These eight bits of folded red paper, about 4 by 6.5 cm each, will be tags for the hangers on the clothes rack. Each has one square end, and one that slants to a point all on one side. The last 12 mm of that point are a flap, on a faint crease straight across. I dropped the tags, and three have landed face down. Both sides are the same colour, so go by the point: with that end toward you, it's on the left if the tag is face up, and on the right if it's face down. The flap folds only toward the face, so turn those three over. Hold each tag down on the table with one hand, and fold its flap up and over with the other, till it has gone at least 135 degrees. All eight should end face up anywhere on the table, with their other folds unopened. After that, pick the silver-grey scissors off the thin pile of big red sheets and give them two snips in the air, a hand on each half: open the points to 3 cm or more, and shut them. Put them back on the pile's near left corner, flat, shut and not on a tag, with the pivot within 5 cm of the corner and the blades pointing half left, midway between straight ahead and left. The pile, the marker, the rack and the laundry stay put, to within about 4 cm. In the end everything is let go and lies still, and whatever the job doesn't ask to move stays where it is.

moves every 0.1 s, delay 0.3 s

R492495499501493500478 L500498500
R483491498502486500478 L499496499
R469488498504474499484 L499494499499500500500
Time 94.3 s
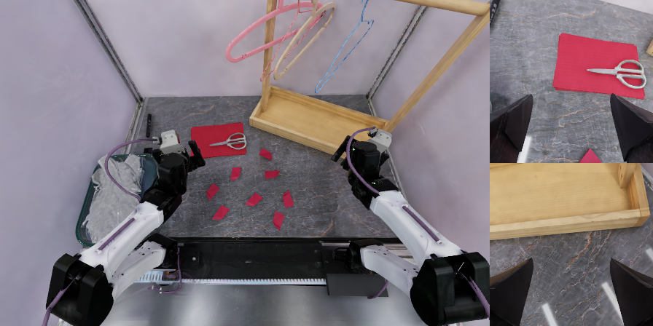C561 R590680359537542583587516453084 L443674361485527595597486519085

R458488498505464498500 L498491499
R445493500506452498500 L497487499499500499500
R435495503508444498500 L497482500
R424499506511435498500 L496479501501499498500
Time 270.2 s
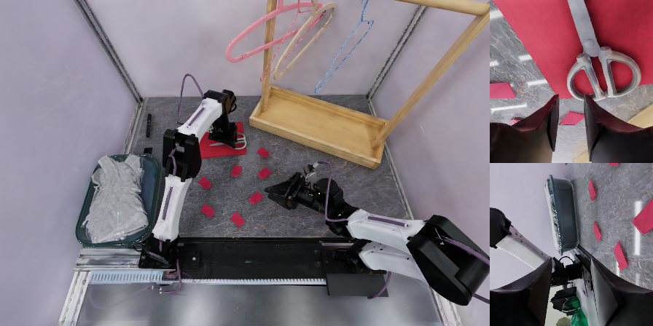C561 R514683326422528557526596489041 L483709389499600498520502598026

L503517499
L503514499
L502511498
L502509498
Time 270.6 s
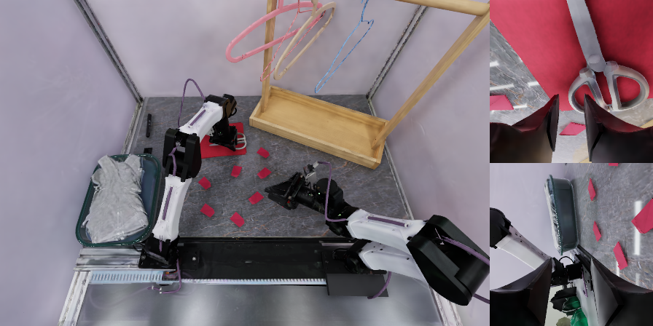C561 R514683326423528557526596489041 L483714389499600498520502598026

L502508497
L501508496
L501507496
L501508496
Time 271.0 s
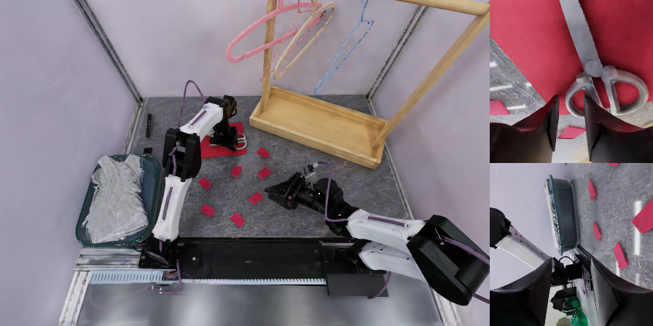C561 R514683326423528557526596489041 L483716390499600499519501598026

L501506496
L501505497
L501505496
L501504496
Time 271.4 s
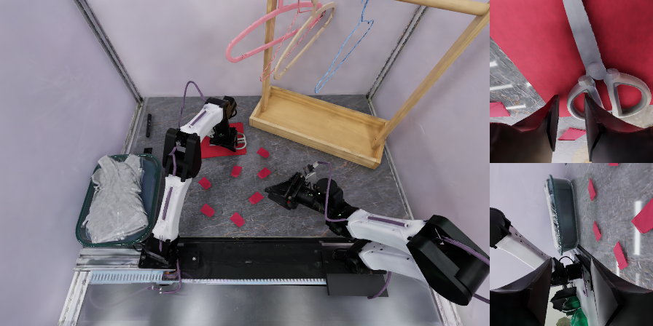C561 R514683326422528557526596489041 L483717389499600498519502598026

L501504496
L501504496
L501504496
L501504496
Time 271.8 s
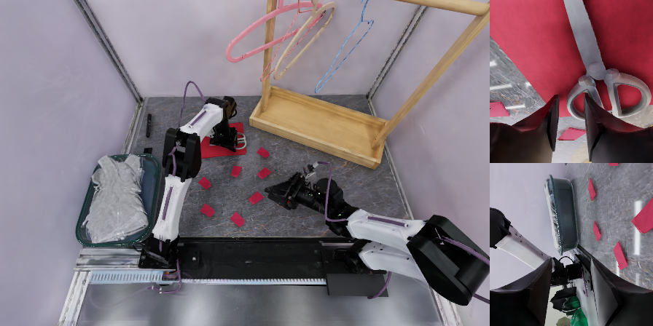C561 R514683326422528557526596489041 L483717389499600499519502598026

L501504496
L501504496
L501504496
L501504496499500500488
L501505497499500500488
L501505496498500500483
L501505496498500501490
L500505496498501501488
L500505496498501501492
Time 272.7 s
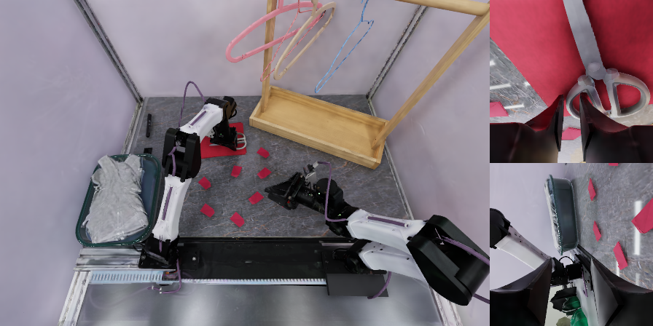C561 R514683326422528557526596489041 L483717389500600499518501598016

L500503496498501501492
L499502496498501501492
L499490496503501502492
L500477495508501503492
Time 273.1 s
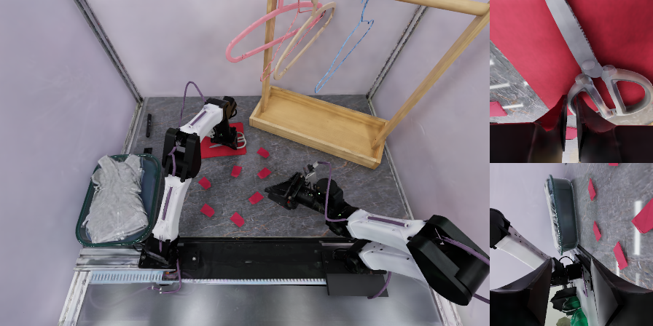C561 R514683326422528557526596489041 L484717390500600500518500598009

R499499501 L500475492508505502492
R498497501 L500474489506510502492
R497497502 L500471491507517500492
R496496504 L499467492508522498492
R494495506 L499463487508530497492
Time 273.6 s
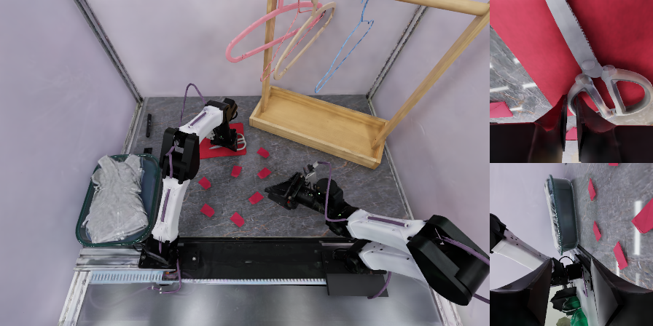C561 R514683326422528557526596489041 L484717387499600501519499598009

R493493507 L501459486509535495492
R490491509 L504455485510541493492
R489488511 L506452485512545491492
R488489513 L507450484513550490492
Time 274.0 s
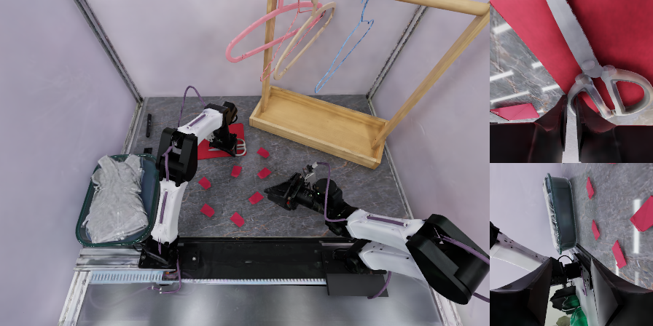C561 R513684326422529556527595488041 L482717380498600499536501593009

R489491513 L507451483513553489492
R488491514503501502500 L507453481513555489492
R488489515504502502500 L506456479513556488492
R486487516505502503500 L506459477512556488492
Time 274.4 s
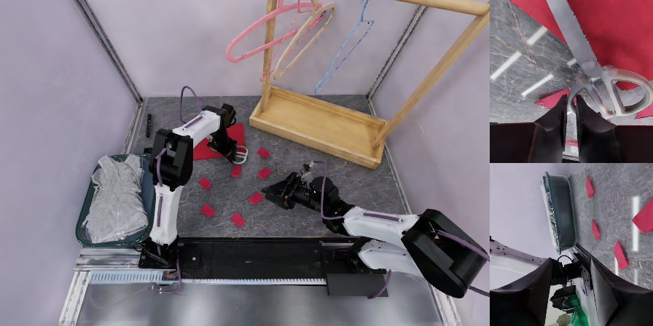C561 R511685327422531555528595487041 L481712370502600499569500572009

R486485516506502504500 L506460477512556488492
R486486516506502505500 L506462479512555488492
R487487516505502505500 L505464478511553488492
R487487516505502505500 L504466479510549489492
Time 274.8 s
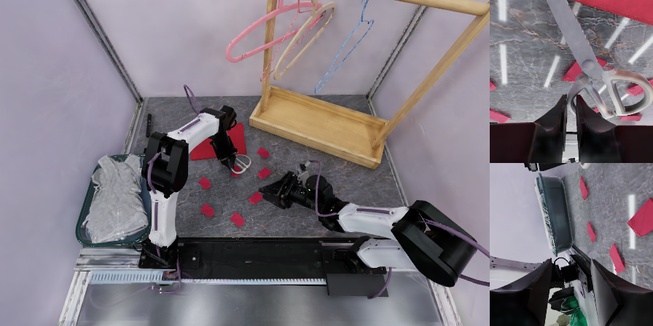C561 R509687328423534554530594485041 L481707360509600497595492530009

R487485516506501505500 L504468480510546489492
R488485515506501505500 L504470483509541489492
R489486514506501505500 L503472485508537490492
R490487513506501505500 L504474490508530490492
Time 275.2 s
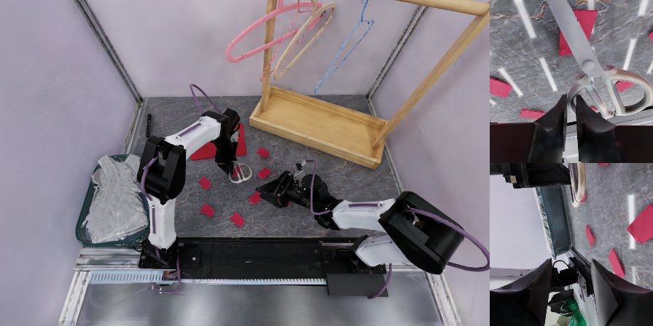C561 R506690330423534554530594484041 L481704352514599494598485484009

R490487512506501504500 L504476492507525491492
R491485511506501504500 L504476497507517491492
R492482511506502505500 L505476501506511492492
R493482511506502505500 L505476504506506492492
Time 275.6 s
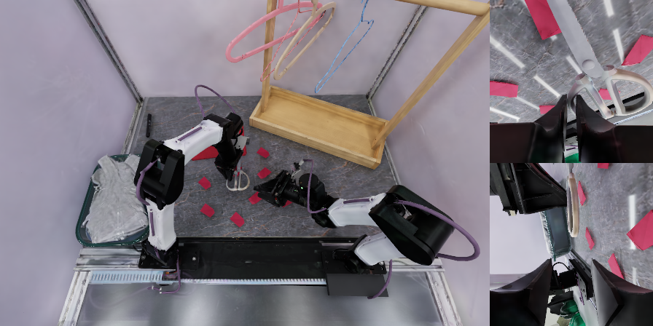C561 R505691331423534554530594484041 L480702346516598491587482453009

R494484510505502504500 L506476505506504493492
R495485510505501504500 L506476505506503493492
R495486508504501503500 L506476505506503493492
R497491506503501502500 L506478505505502493492
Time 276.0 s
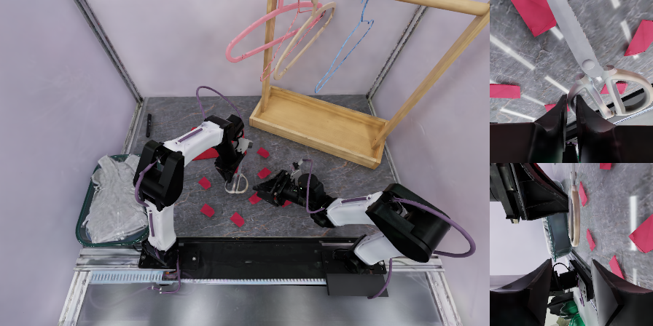C561 R504691331422532554529594485041 L480702345516598489581481445009

R499496503 L505483505504501495492
L504491505503500497492
L502497505
L501500504
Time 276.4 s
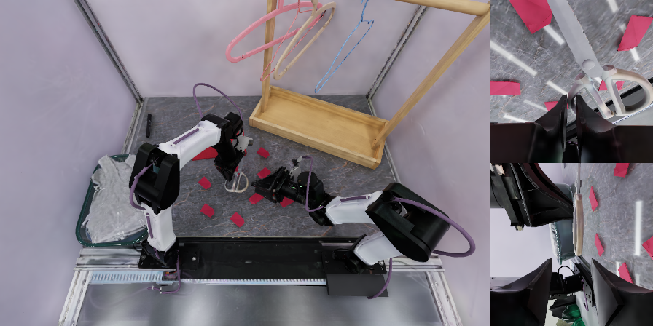C561 R503687334422528556526596489041 L481698345520598492579479443009

L501500504
L501500503
L501500502
hold
hold
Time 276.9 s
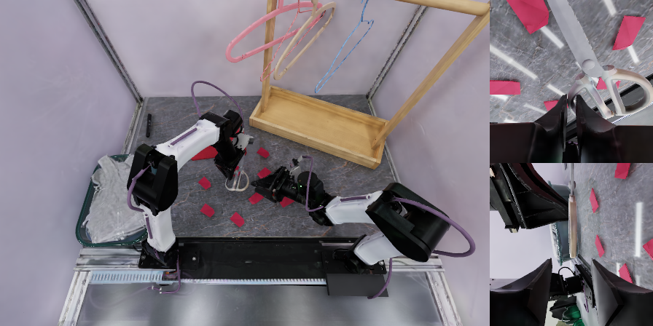C561 R503687334422528557526596489041 L482696345521597493579479442009

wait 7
R497502502
R493503505
R487505509
R483509512
R483509513500500500494
R485506512501501501494
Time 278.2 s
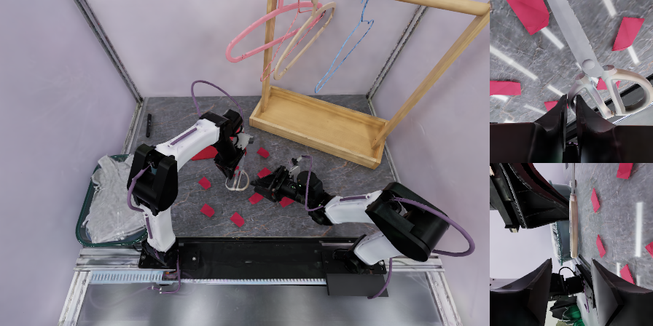C561 R502687334422528556526596489041 L482696346522597494578479442009

R489501511502501502488
R491498508502501502492
R494497506502501502482
R496496505502501502487
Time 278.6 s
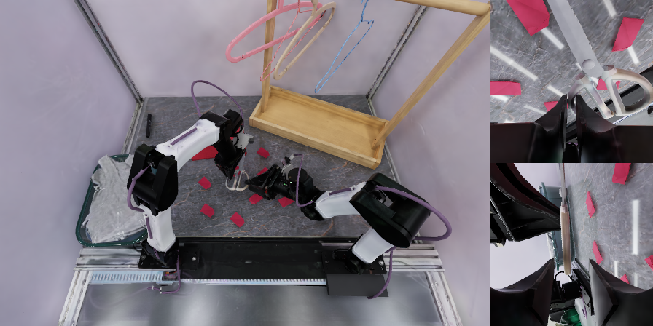C561 R497691337422531555528595487035 L482696346522597494579479442009

R498498504502500502482
R499499503501500502490
R499499503501500502487
R499499503501500501492
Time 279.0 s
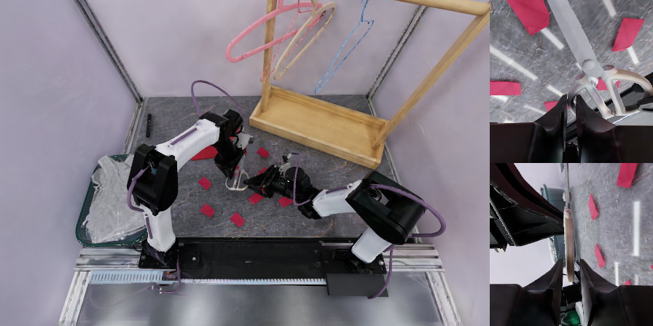C561 R495690338422530556528595488016 L482696346522597494579479442009

R499499503501500501493
R499499502501500501493
R499499502
R500498501
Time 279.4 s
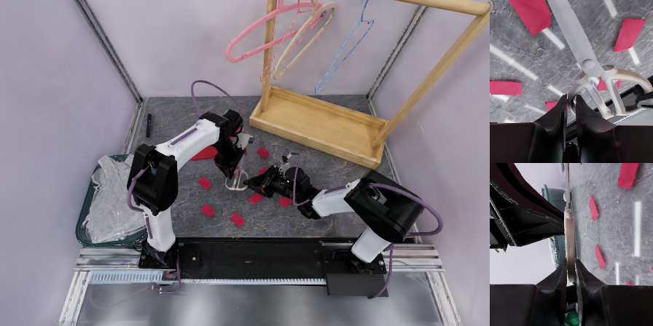C561 R495690339422529556527596488008 L481696346521598494579480442009

R500498501
hold
hold
hold
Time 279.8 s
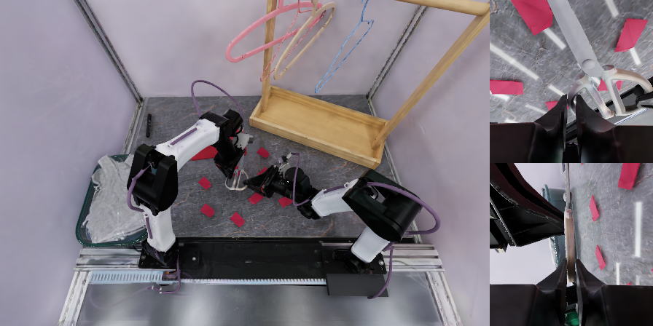C561 R495690339422528556527596489007 L481696346521598495579480442009

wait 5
R502498501499495500493 L500501501500505499492
R505497502498491501493 L498501503501510498492
R509497503496482501493 L497502507503519498492
R511496502495476502493 L496502511505526498492
R512496503494472502493 L497503513506530498492
R511498501493471502493 L496506512506532499492
R508500496493476501493 L496507508503527500492
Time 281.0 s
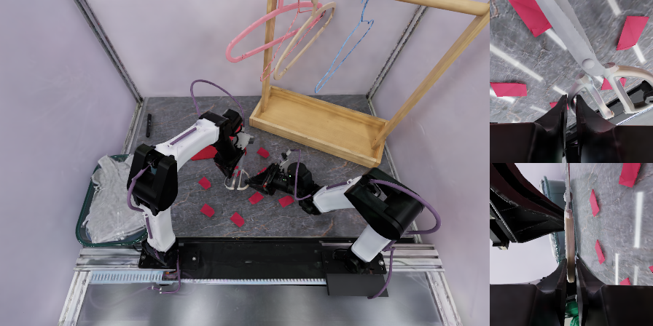C561 R496690340417529548527596489007 L481696347522598495574480436009

R505501492494481501493 L497507504502522500492
R502501490495488501493 L498506501500515501492
R501501491497492501493 L499506499500510501492
R500501492498495500493 L500506499499507501492
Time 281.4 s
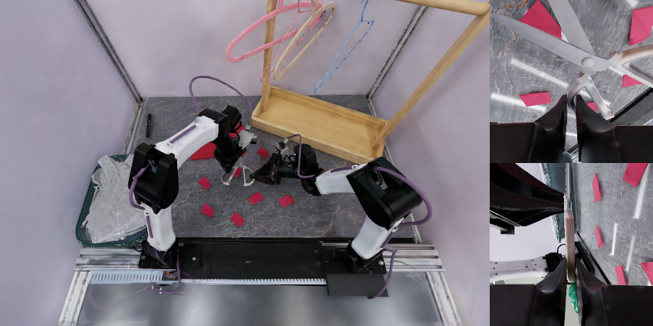C561 R500688343408529527527596491007 L480696352523597497557484420009

R500502493498496500493 L500506500499505501492
R500502493498496500493 L500506500499504501492
R500502495499497500493 L500505501499503501492
R500500496 L500503501
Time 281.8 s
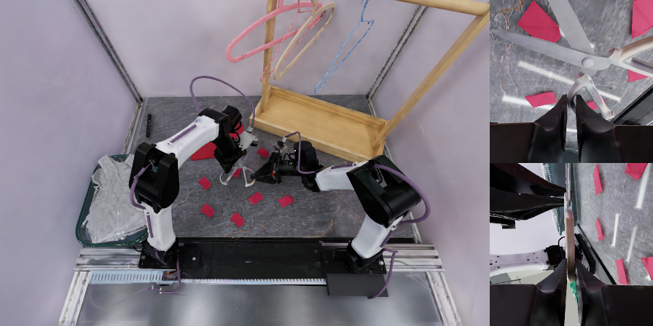C561 R500688343407529521527596490007 L479696352523597495551484416009

R500499497 L499501502
R500498497
R500498498
R500498498
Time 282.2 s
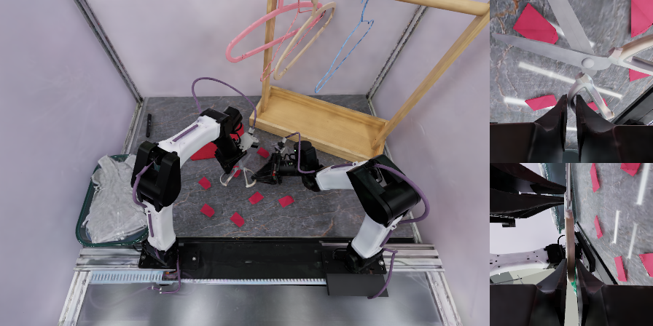C561 R501689342407530520528595488007 L480697351523597493548482414009

R499499498 L499500502
R499499498 L499500502
R499499498 L499500502
R499499498
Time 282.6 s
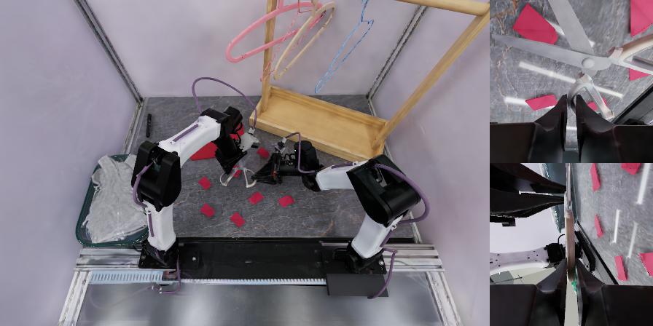C561 R501689342406530519528595488007 L480697351523597492548482414009

R499499498
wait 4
R497500497502505500493 L500500498499494501492
R494500495503511500493 L500500495498488501492
R489501493505522499493 L502499490496478502492
R486502492507530498493 L504498485493470502492
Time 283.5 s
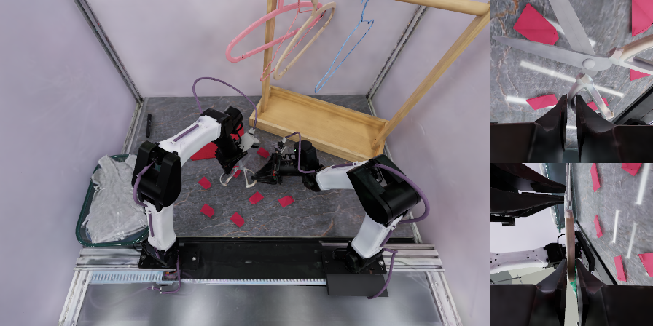C561 R501689342406530519528595489007 L480697352522597493548483414009

R485502493507533498493 L506498483493466501492
R486500498508533499493 L508496485494465501492
R491497503507527500493 L509494490497472499492
R496493507507522501493 L509492495500478498492
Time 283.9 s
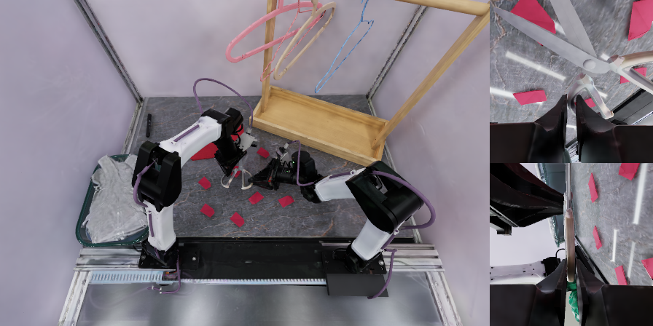C561 R498691339412531537529595489008 L480698349520598491563481424009

R502492508506513502493 L508492499502488497492
R506492507504507502493 L507493500503495496492
R507492508503506502493 L508493500502495495492
R507492508503505502493 L508493500502494495492
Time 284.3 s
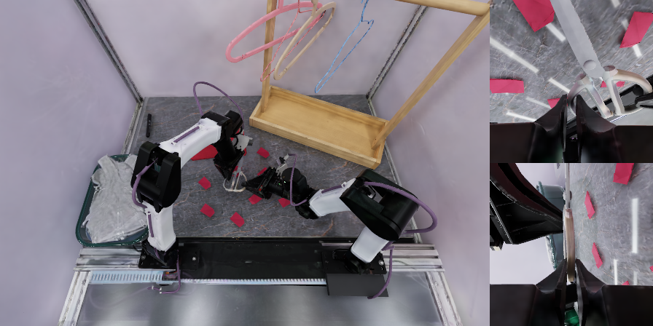C561 R493692338422531555529595487008 L480698345518598490579480441009

R507492508503505502493 L508493500502494496492
R507492508503505502493 L508493500502494496492
R506492507503505502493 L508493500502495496492
R506492507503506502493 L507493500502495496492
R505493507502505502493 L507494499502495496492
R504496506501505501493 L506497499501496497492
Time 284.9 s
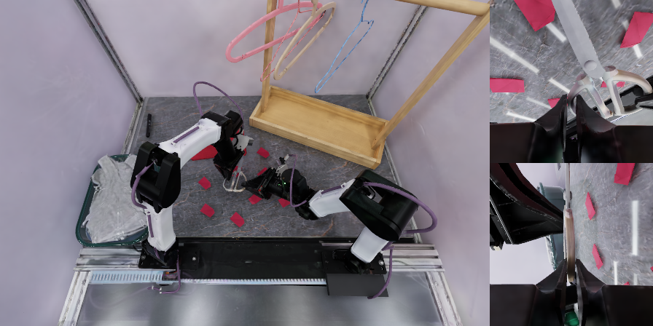C561 R493692338423531555529595487008 L480698345517598490579480442009

R503499505500504501493 L505500499500498497492
R502501504499503500493 L505501500
R501500503 L504501500
R501500503 L504500499
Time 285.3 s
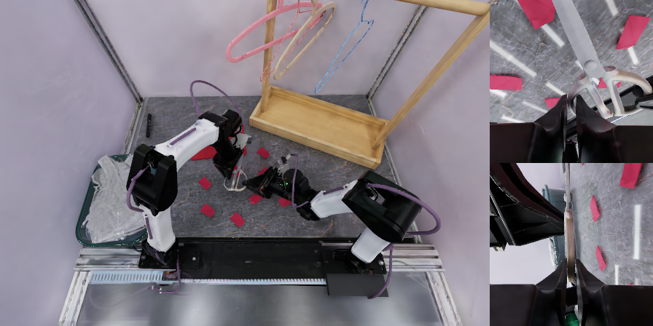C561 R494690338423528557527596490008 L480696345519598494581481444009

R500500502 L503500498
L503500498
L503500498
L503500498
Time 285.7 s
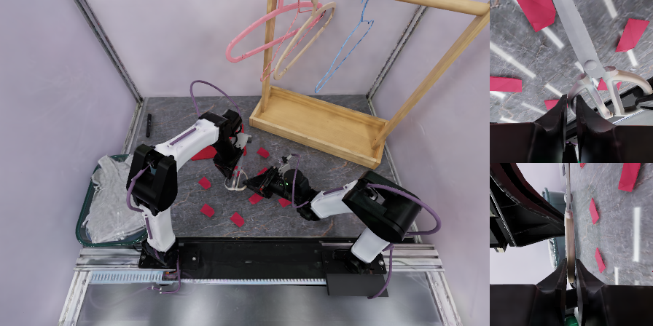C561 R494690339424528559527596490008 L481696346520598495581481445009

L503500497
L502500497
L502500497
L502500497
R503499501498494501493 L501500499499506498492
R506499502496489502493 L499501502501512498492
R510497503494479502493 L497502506503522498492
R511496502493471502493 L493502510505531499492
R509496501493466502493 L489503512507538500492
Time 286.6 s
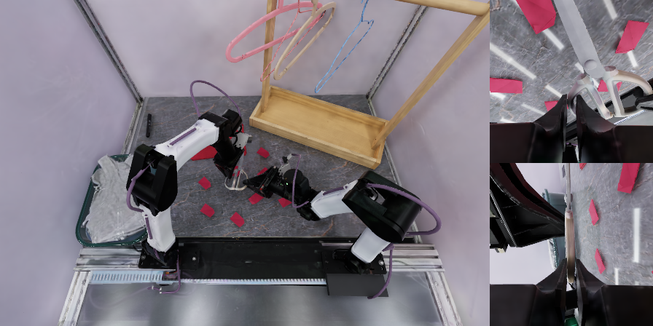C561 R495690339424528558527596489008 L481696346521598495581480445009

R507497499492464502493 L487505514507541501492
R504500495492468502493 L487508509505538503492
R502502491492473501493 L489510505503534504492
R501503489494481501493 L491508500501526504492
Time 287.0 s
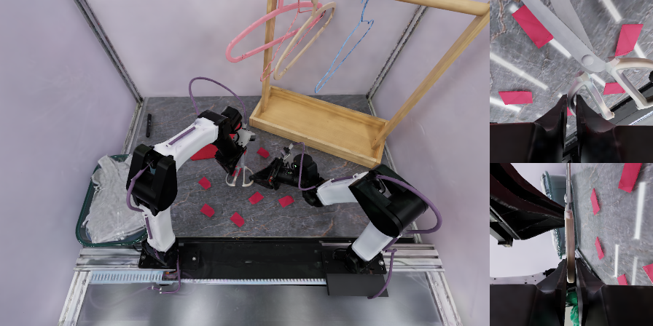C561 R500688343413529541527596490007 L482695350526597499570480432009

R499502488495486501493 L491507498499520505492
R494504486498498501493 L493507494497508505492
R490504485501508500493 L494506491495498505492
R485506484504518499493 L496505486492487506492
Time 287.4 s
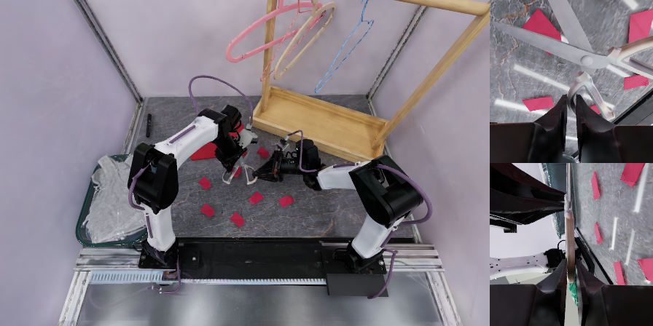C561 R502688345407530523528596490007 L481696353526597498556483419009

R482506483506526498493 L498504482490478506492
R481506486507528498493 L500503482490475506492
R482505490509527498493 L502501483491475505492
R487502495508520499493 L502499488494482504492
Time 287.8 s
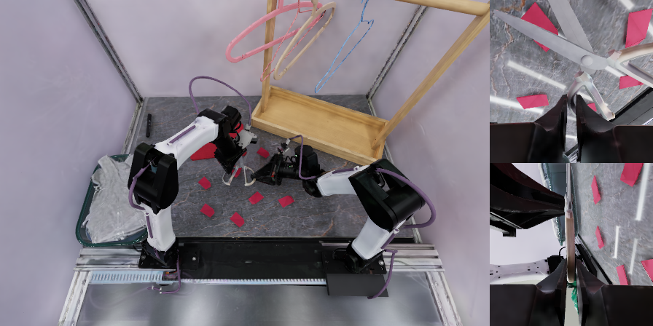C561 R500688343411530534527595488007 L481696351525597496562481424009

R491500497508514499493 L501497491497488503492
R497498499506505500493 L500496495500498502492
R499496501504500501493 L501495497501501501492
R499496501503499501493 L501494498
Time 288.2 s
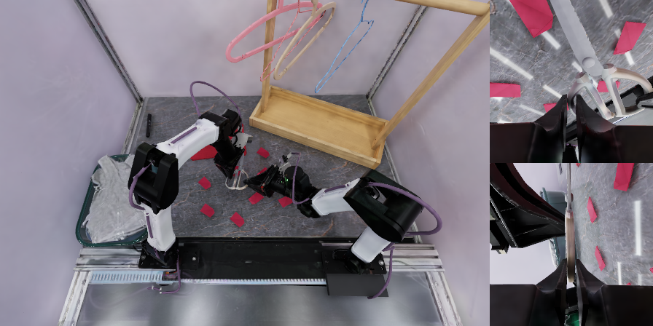C561 R495691339424531557527595485007 L481698346522597493580477445009

R499496501503498501493 L501494497
R499496500503498501493 L501494497
R499496500503498501493 L501494497
R498496500503498501493 L501494497
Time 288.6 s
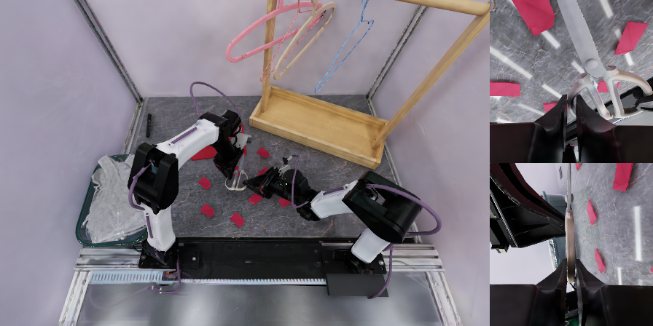C561 R495691339425530559527595485007 L481698346522597493581478446009

R498496500503498501493 L501494497
R498497500503499501493 L501495497
R499498500 L501496497
L501498496
L501498496
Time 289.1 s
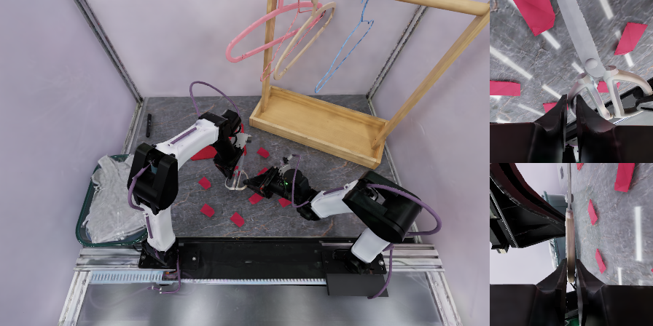C561 R495691339425530559527595486007 L481697346522597494581479446009

L501498496
L501498496
L501498496
L501498496
L501498496
L501498496
L501498496
R498500499502499500514 L501498496
R498500499502499500514 L501498496
R498500499502499500534 L501498496
R500506498499499498523 L494500501501503502492
R506507494498499497528 L489500504502502503492
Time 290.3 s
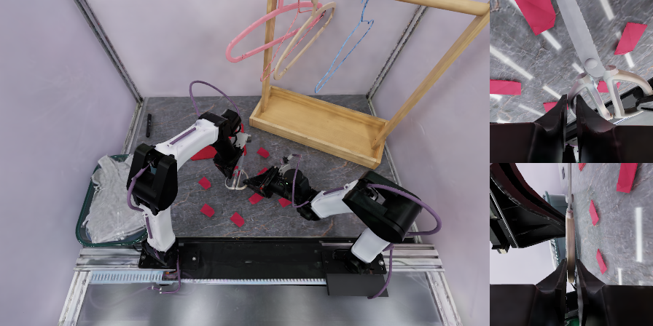C561 R495690339425529560526596487008 L481697346522598495582479446009

R513511489496499495514 L487501506502502504492
R525508481496500495509 L487501507503504504492
R536505473496500494500 L487501507503506504492
R532506477495500494500 L482501510503500504492
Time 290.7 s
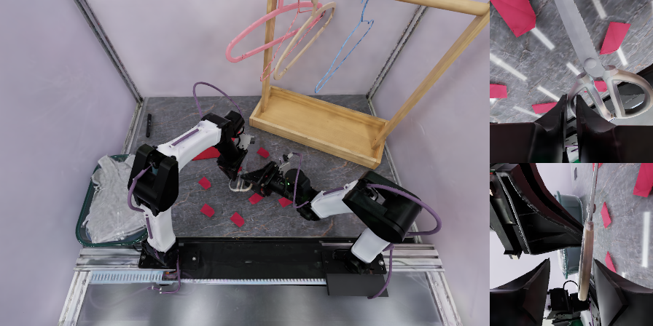C561 R494686340424522561522597492050 L485696344525596492581474447009

R521509485494500493500 L477501513502494503492
R513517493493500492500 L465504519502484503492
R512524493491500490500 L457506523501478504492
R512523493491500491500 L448511525500470504492
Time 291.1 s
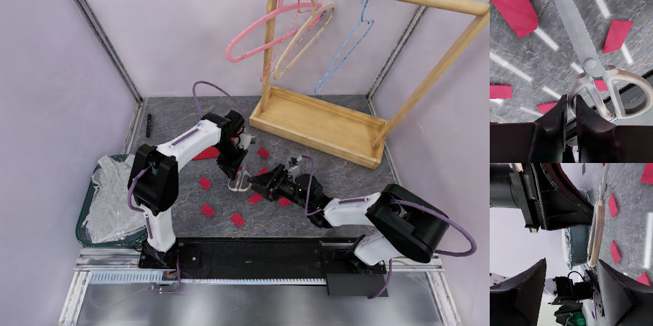C561 R500681334423518561519598495054 L484696344525597492579475443009

R513519494492500492500 L444517527500465504492
R513520494492501492500 L440524529499461504492
R513523493492501492500 L438527532500459504492
R512526493492501492500 L439529534501459503492
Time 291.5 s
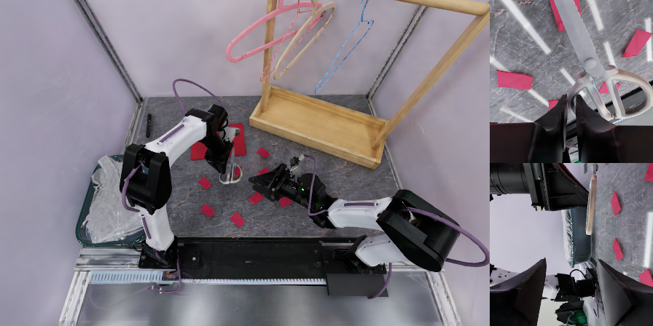C561 R501678333422518560519598496054 L473696351526597498589476461009

R513530493492501492500 L441532533500459503492
R513533493492501491500 L446535529499462503492
R513534493492501492500 L451539526498465503492
R512532494493501492500 L460542519496471503492
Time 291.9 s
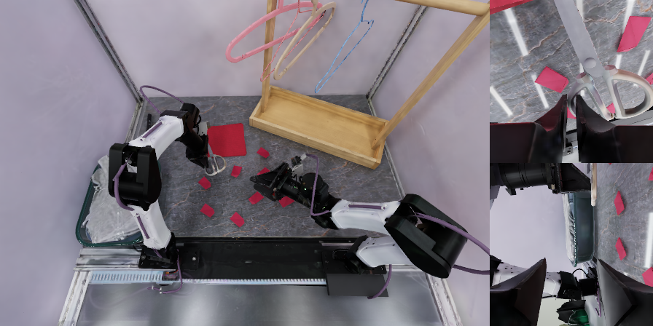C561 R502676332422518560519598496054 L455700360524597508597476498008

R511531495493501493500 L467541514495476503492
R510528496494501494500 L478537508493484506492
R509526497494501494500 L487535505491490509492
R509524497494501494500 L491532502488494512492
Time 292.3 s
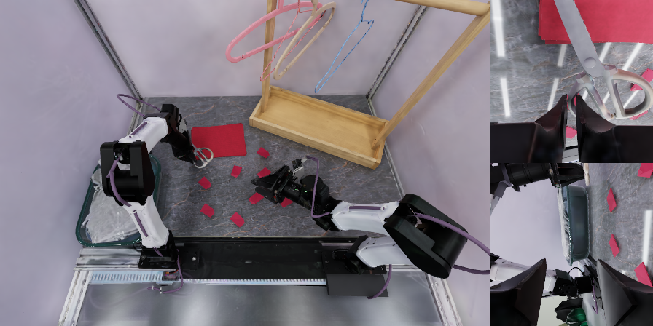C561 R503679331423520560521598494054 L443706368520596516593476528008

R508522498495501494500 L492527503487496514492
R508522498495501494500 L494520500490497512492
R508522498494501494500 L494517495492497509492
R508520497495500495500 L492515491493497507492
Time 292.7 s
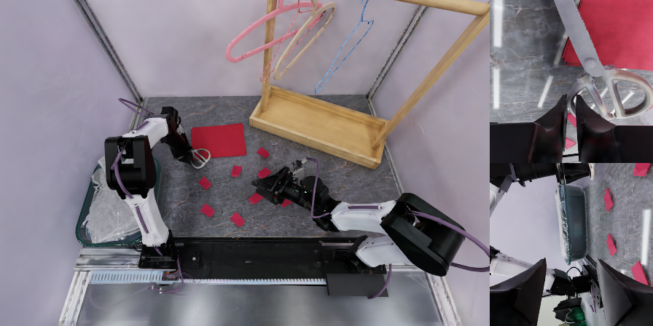C561 R503680331423521560521597494054 L440712371514598512591482538008

R506516497495500496500 L491515492494497506492
R503512497496500496500 L492515494495498505492
R501508498497499497500 L493514495495498505492
R500504499 L494513495496499504492
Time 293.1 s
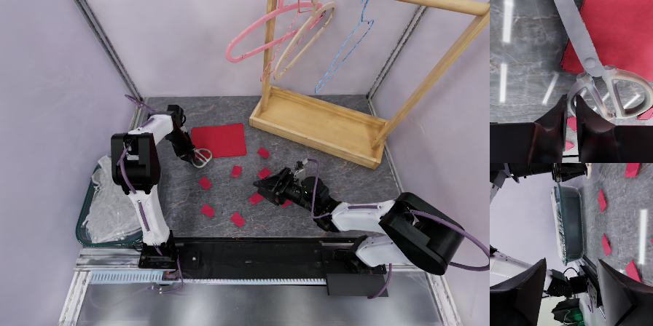C561 R505683331424524560523597491054 L440713371509599509591488539008

L496510496497499503492
R499498500 L498505498
R499497501
R499496502
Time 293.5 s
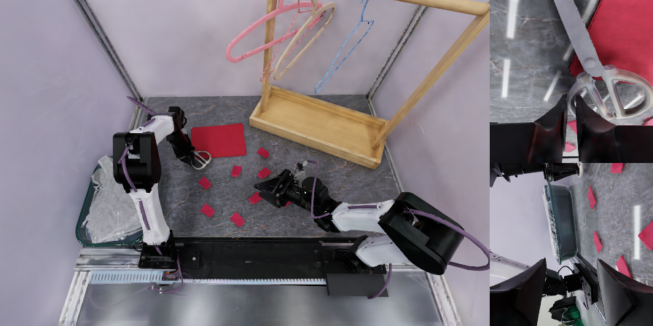C561 R506687330424529559527596488054 L439716370506600505591492541008

R499496502
R499496501
R499496502
R499496501
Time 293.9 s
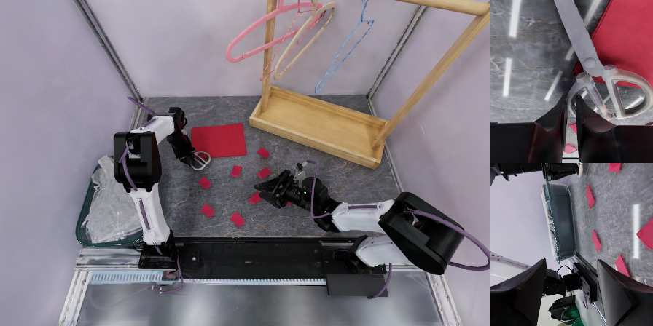C561 R506687330424529558527595488054 L438716370505600505591494541008

R499496501
R499496501 L502500500499502500492
R499496501 L503500502498504502492
R499496501 L503500503497506502492
R499496501 L503499504497507503492
R499497501 L501498504498505502514
R499497501 L500498503499504501500
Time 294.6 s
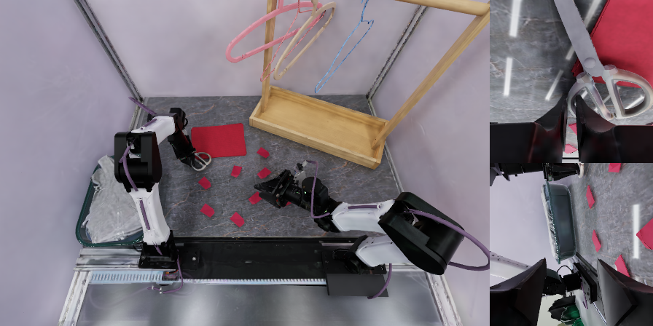C561 R506687330424529558527595488054 L439717370504600504591495540008

R499498501 L500498502499503501512
R499498501 L499498503
L499498503500503500507
L499498503500503500507
